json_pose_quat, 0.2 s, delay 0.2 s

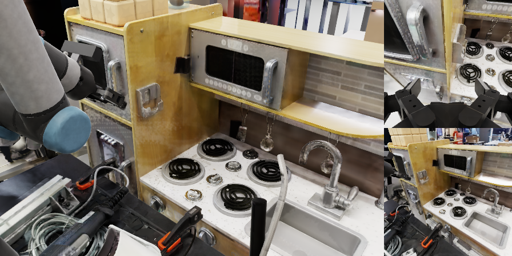R 414 220 287, 72 18 -67, 24 -97 -1, 85. Camera -23 -475 656, 63 60 -49, 69 -73 0
{"arm": {"position": [0.414, 0.220, 0.287], "rotation": [0.052, -0.907, -0.111, -0.402], "gripper": 0.085}}

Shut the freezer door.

{"done": true}
